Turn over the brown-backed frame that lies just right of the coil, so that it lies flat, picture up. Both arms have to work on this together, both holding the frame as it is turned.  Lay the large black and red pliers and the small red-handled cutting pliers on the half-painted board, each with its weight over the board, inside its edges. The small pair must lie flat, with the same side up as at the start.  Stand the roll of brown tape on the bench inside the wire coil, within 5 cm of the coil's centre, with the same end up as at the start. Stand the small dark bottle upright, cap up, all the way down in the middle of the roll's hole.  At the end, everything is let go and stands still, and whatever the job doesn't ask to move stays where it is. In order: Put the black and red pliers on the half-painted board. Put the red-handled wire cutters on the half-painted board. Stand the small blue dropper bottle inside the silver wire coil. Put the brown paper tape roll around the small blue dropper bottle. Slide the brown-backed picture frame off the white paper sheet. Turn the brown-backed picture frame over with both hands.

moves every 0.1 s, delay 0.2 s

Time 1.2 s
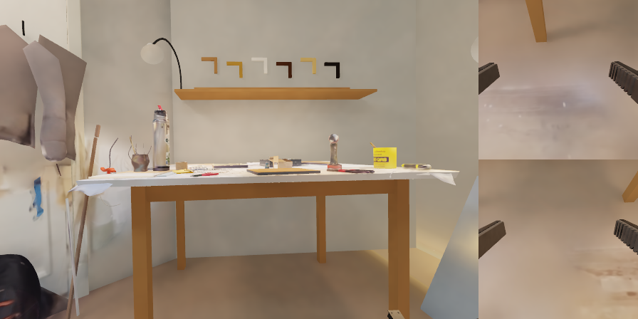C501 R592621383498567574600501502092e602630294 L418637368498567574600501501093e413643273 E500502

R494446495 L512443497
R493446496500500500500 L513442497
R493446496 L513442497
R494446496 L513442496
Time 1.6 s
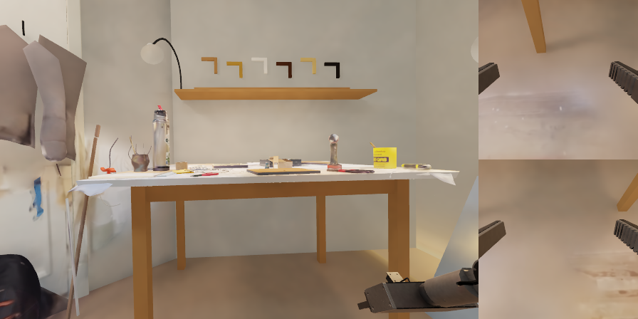C501 R589597381498567574600501502092e598613310 L423614366498566575600502501093e420630294 E500502

R494449496504501500500e424459502 L513442496502500499500e524447520
R492470496499501501500 L508463498e516468500
R493471497501500500500 L508464498
R496477498499500500500 L505475498
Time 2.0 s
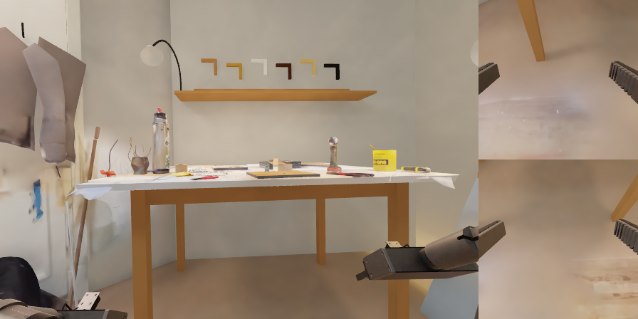C501 R583576381498564577600501501092e578595318 L423593366498565576600502502093e424611308 E500502

R497489499495499500500 L503486500
R497478498500500499500 L506474498501500499500
R497477497498500499500 L505474498e511477495
R495471497502500500500 L508464498e516466499
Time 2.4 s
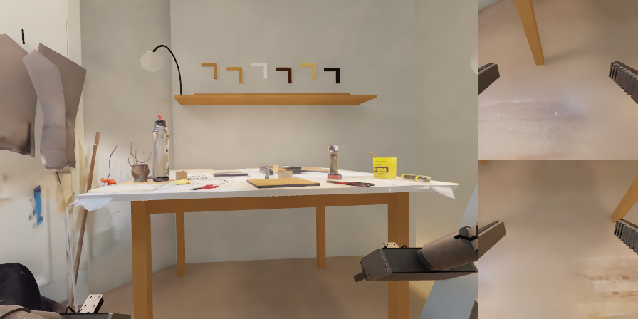C501 R583583376499565576600501500092e576600314 L426600363499565576600502501093e427618305 E500502

R496477498499500500500 L506475498
R498489499494499500500 L503486500
R497477498500500500500 L505474498
R497476498498500499500 L505474498
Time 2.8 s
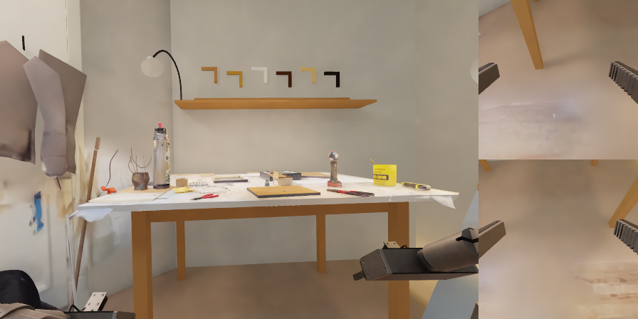C500 R581578376500564577600501500092e573596314 L428594363499563577600501500093e430612305 E500502

R495471497502500499500 L508463498e515467500
R496477497499500500500 L505475498e513476493
R498489499495499500500 L503487500
R497477498500500500500 L505475497501501499500
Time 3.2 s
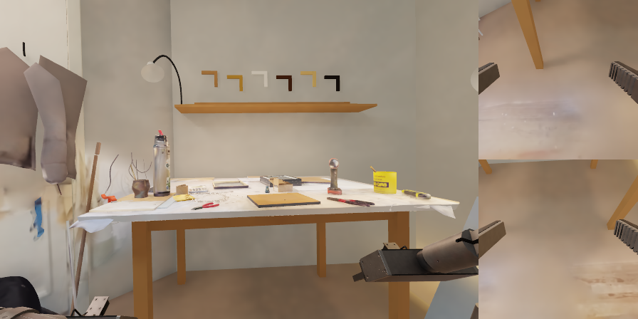C501 R579572378498563578600501501092e571592317 L428590362497564577600501502093e431609303 E500502

R497477498498500500500 L505474498
R495471497501500499500 L508463498
R496476498499500499500 L505475498
R497488499494499500500 L503486500
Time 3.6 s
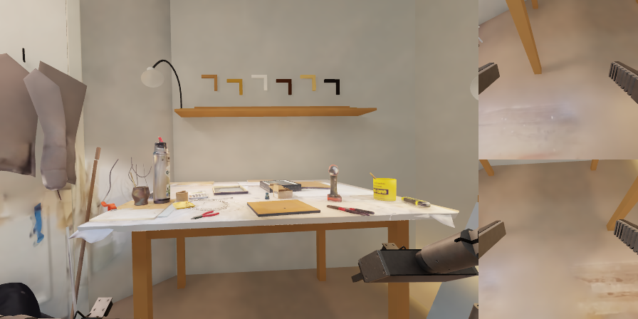C501 R585577376498563577600501502092e578595315 L437594359498563577600501502093e441614300 E500502

R497477498500500500500 L505474498e509475496
R497476497498500499500 L505474498e509475495
R495471497502500499500 L508463498
R496477498499500500500 L505475498
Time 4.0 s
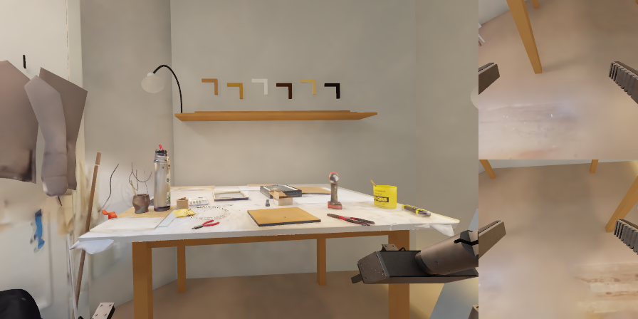C501 R579576375499564577600501501092e571595315 L434595359499563578600501501093e437615299 E500502

R498489499494499500500 L503486500
R497477498500500500500 L505475498
R497476498498500500500 L505474498
R495471497502500499500e487474496 L508463498502500499500
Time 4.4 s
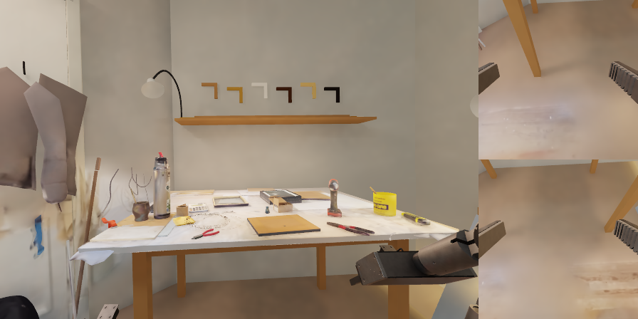C501 R579578376499564577600501501092e570595316 L437597361499563577600501501093e438616299 E500502

R496477498499500499500 L505475498
R497489499495499500500 L502487500
R496477498500499500500 L504475497
R496476497498500500500 L505474498
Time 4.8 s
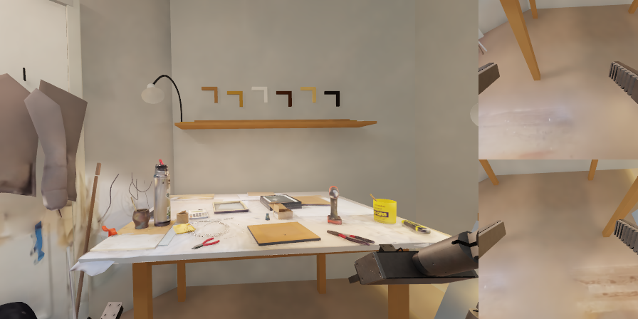C501 R580576376499563577600501501092e570594316 L442595360499562578600501501093e443614300 E500502

R495470497502500499500 L508463498
R497476498499500499500 L505474498
R498488499494499500500 L503486500
R497477498500500500500 L505474498
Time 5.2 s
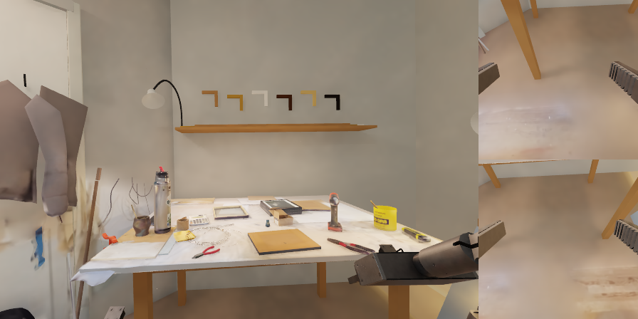C501 R576577373500562578600500500092e565596313 L440596358499562578600501500093e440616297 E500502

R497476497498500500500 L505474498
R495471497502500499500e488473496 L508463498502500499500
R496477498499500499500 L505475498
R497489499494499500500 L502487500
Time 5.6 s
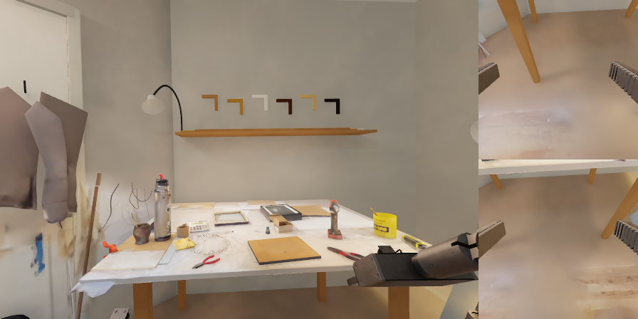C501 R576576378500563578600501500092e565595318 L443596363499562578600501500093e441616302 E500502

R497477498500500500500 L504474498
R497476497498500500500 L505474498
R495470497502500499500 L508463498
R496476498499500499500 L505474498
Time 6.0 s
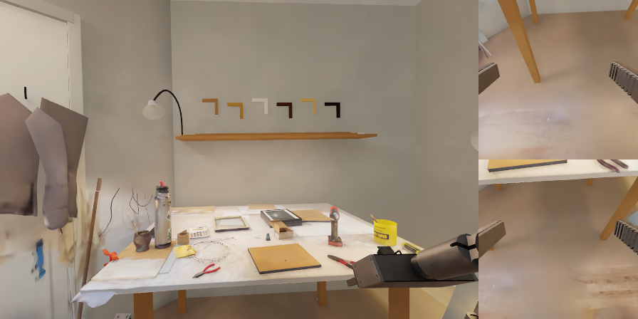C501 R570578374499563577600501501092e559596314 L441598357498562579600501502093e438619295 E500502

R497489499495499500500e496477498 L503486500
R497477498500500500500 L505475498
R496476497498500500500 L505474498
R495470497502500499500 L507463498502501499500
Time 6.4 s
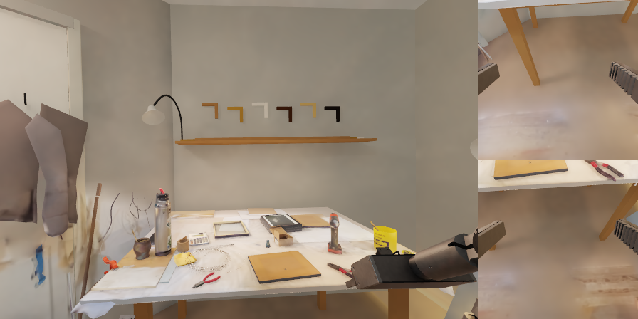C502 R574579372500563577600501500092e562597312 L447600356499562579600501501093e442620294 E500502

R497476498499499499500 L505475498
R498488499494499500500e497476499 L503486500
R496477498500500500500 L505474498
R496476497498500500500 L505474498
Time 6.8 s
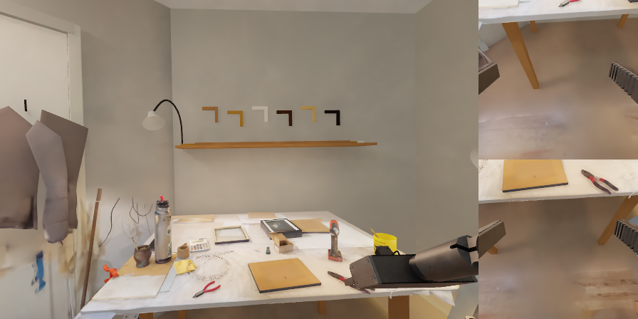C501 R576576369500563578600500500092e563594310 L452597354500560580600501499093e446617292 E500502

R495471497502500499500 L507463498
R497477498499500499500 L504475498
R498489498494499500500e496476498 L503486500
R499497499495499500500 L500497500
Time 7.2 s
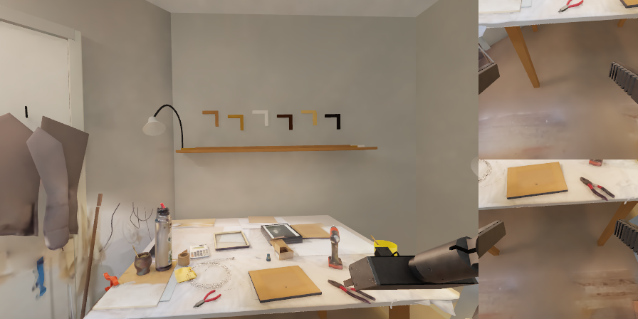C500 R574575369500562579600500500092e561595310 L453597353500561579600501500093e446619291 E500502

L500497501
R499502500 L500497501
R499502500 L500497500
R498502499
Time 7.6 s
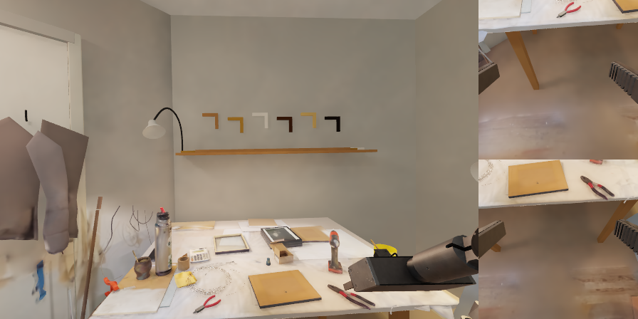C501 R574577371499564576600500501092e560593311 L453599355499561579600501500093e445620291 E500502

hold
hold
hold
E500713
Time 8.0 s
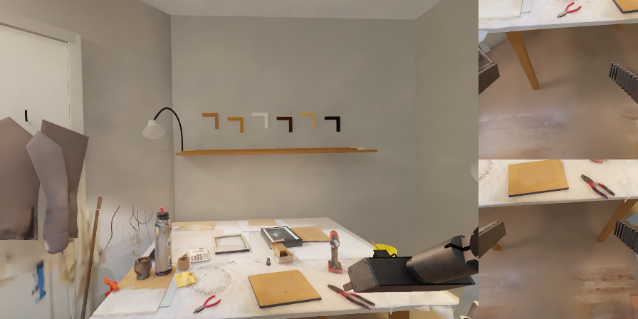C501 R573577371499565576600500501092e560594311 L453599355499561580600501500093e445620291 E500505

E500713
E500671
E500601
E500531
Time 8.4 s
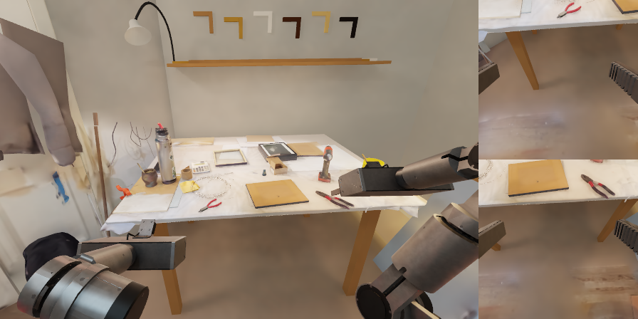C524 R574574367499565576600500501092e561590308 L454596351499561580600501500093e446617287 E500527

hold
hold
B505498498
B509496497
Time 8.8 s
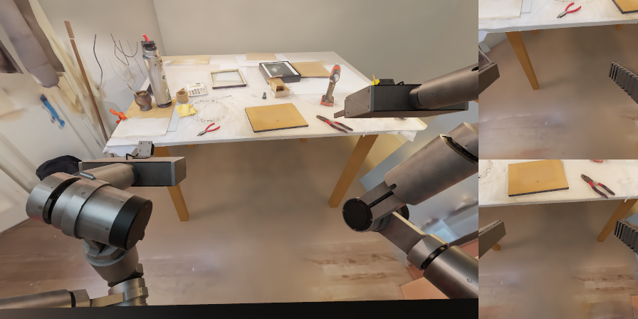C544 R568569365500565576600500500092e554586306 L448591350500561580600501499093e439612286 E500545

B513494497
B516492497
B517492497
B517492497
B517492496
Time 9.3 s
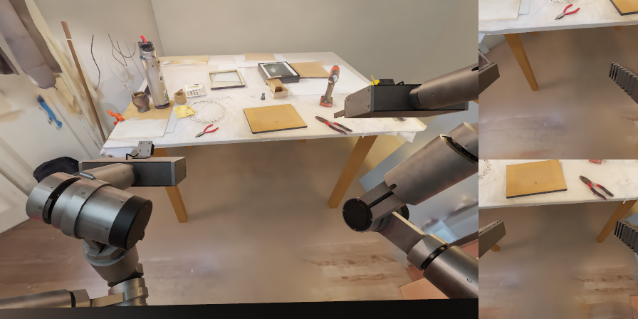C544 R574568361500565576600500500092e561584302 L454590346500561580600501500093e446611282 E500545

B517492497
B517492497
B517492497
B517491496
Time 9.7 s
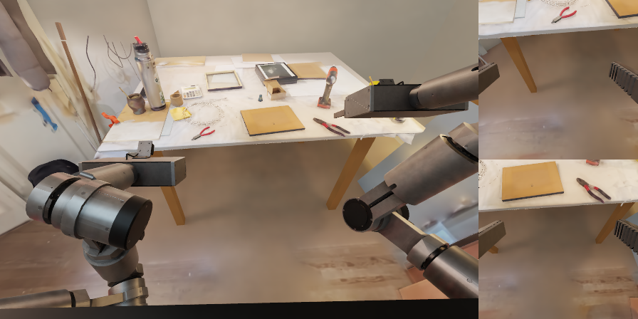C544 R571570366499565576600500501092e558587306 L451593349499561580600501501093e443613285 E500545

B517491496
B517491496
B517492497
B517492497
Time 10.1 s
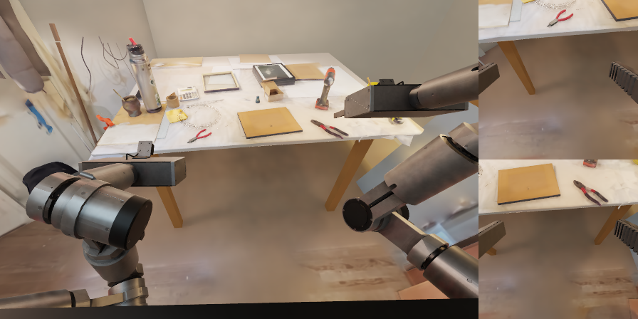C543 R576570361499565576600500501092e562587302 L456592345499561580600501501093e448613281 E500545

B517492497
B517492497
B517492497
B517492497
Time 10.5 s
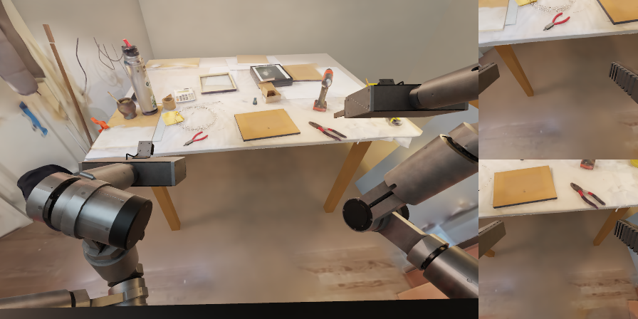C544 R572570362498565576600500502092e559586302 L452592345498561580600501501093e445613280 E500545

B517492496
B517492496
B517491497
B517491497
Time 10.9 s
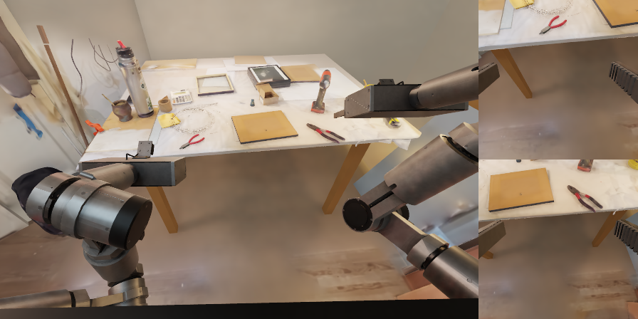C544 R574569361498565576600500502092e561586302 L454592344498561580600501502093e447612280 E500545

B517491497
B517492497
B517492497
B517492497
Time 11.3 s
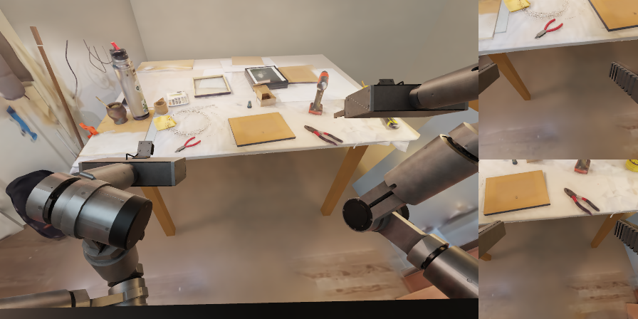C544 R572569363499565576600500501092e559586303 L452591346499561580600501501093e444612282 E500545

B517492496
B517492496
B517492497
B517492497
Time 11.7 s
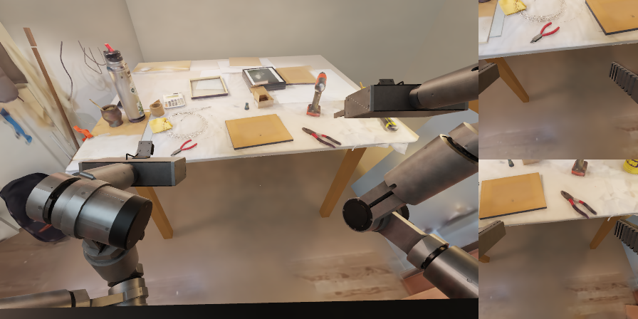C544 R572570362499565576600500501092e559586303 L452592346499561580600501501093e445613282 E500545

B517492496
B517492497
B517492497
B517491496
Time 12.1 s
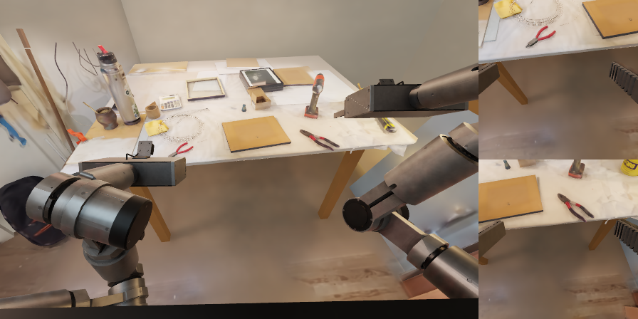C544 R572571365499565576600500501092e559587306 L452593348499561580600501501093e445614284 E500545

B516491496
B517491497
B517492497
B517492497
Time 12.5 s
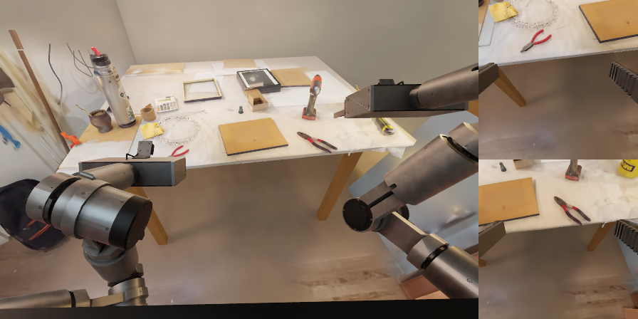C544 R573571363499565576600500502092e560588304 L453593347499561580600501501093e445614283 E500545

B517492497
B517492497
B517492496
B517492496
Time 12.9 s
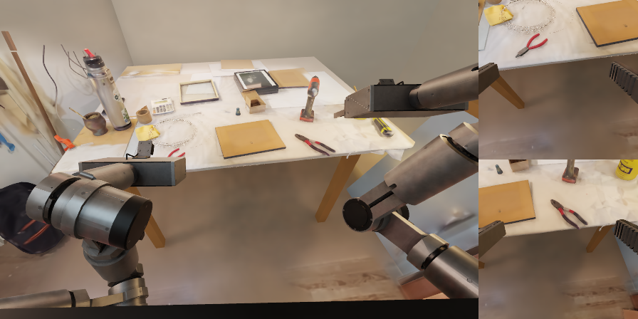C543 R573567363499565576600500501092e560584303 L453590347499561580600501501093e445610283 E500545

B517492497
B517492497
B517492497
B517492497
